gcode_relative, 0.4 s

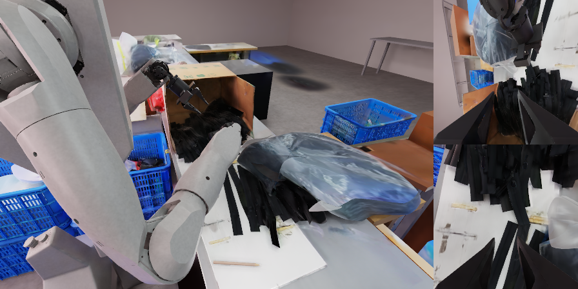R 457 3 60, 3 46 -89, 99 13 10, 40. L 411 102 275, 67 -27 -69, -71 2 -70, 43. Camera 174 -689 628, 30 79 -54, 94 -35 0

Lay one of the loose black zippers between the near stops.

T1 G91 G1 X13.2 Y16.1 Z-4.6 A-2.4 B1.9 C6.2 S41.0
T2 G91 G1 X0.1 Y0.1 Z0.0 A-0.1 B-0.1 C0.0 S43.4
